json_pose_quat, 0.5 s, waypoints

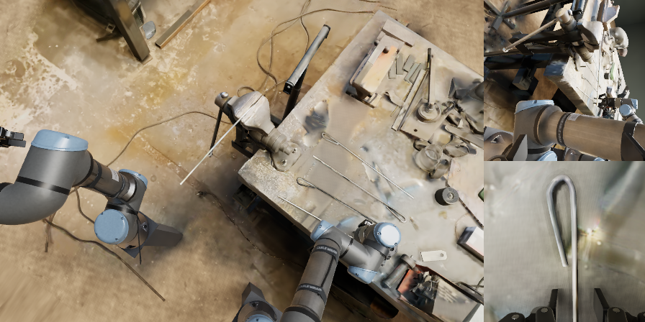R 471 -453 20, 0 0 -100, -100 -6 0, 37. L 91 613 390, 48 -72 -50, 23 -45 86, 88. Camera 195 -110 1311, 22 15 -96, 56 -83 0
{"right": {"position": [0.471, -0.453, 0.020], "rotation": [0.001, 0.727, -0.687, 0.001], "gripper": 0.037}, "left": {"position": [0.091, 0.613, 0.390], "rotation": [0.474, 0.835, 0.229, 0.159], "gripper": 0.088}}

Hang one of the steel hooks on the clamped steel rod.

{"right": {"position": [0.470, -0.453, 0.012], "rotation": [0.001, 0.727, -0.686, 0.001]}}
